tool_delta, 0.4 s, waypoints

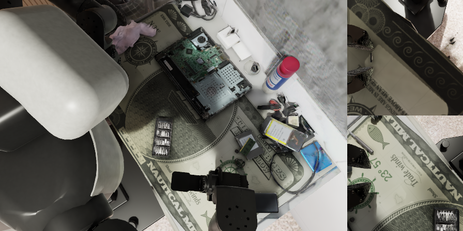R 122 859 8, 0 100 0, 10 0 100, 27. L -221 948 407, 0 100 1, 21 -1 98, 33. Camera 964, 0 96 28, 100 0 0

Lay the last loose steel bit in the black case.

R500500500500500500499 L499498504500500500501
